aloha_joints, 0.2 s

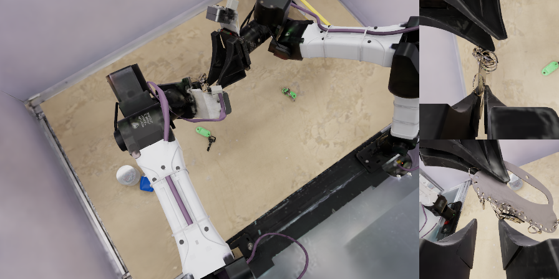R joints 27 123 94 27 -71 27, 390 85 240, -13 99 -2, 87 11 -49, 30. L joints -7 97 95 -56 48 98, 405 151 254, 25 -78 -57, -77 20 -61, 5. Camera 159 252 809, 20 -14 -97, -55 -83 0
[-0.129, 1.700, 1.660, -0.972, 0.829, 1.717, 0.05, 0.480, 2.149, 1.649, 0.476, -1.232, 0.470, 0.33]

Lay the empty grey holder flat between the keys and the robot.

[-0.129, 1.700, 1.660, -0.972, 0.829, 1.717, 0.00, 0.483, 2.148, 1.642, 0.500, -1.221, 0.469, 0.33]
